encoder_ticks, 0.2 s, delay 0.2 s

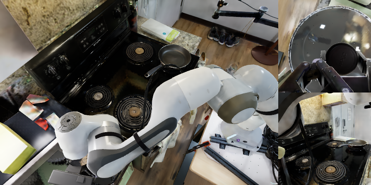R joints 34 48 18 -62 3 117 115, 521 609 148, -11 29 -95, 94 35 0, 55. Camera 312 557 882, 27 -46 -85, -86 -51 0
2440,2599,2249,1339,2078,3382,3360,55

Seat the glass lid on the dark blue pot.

2439,2603,2248,1329,2079,3398,3355,15
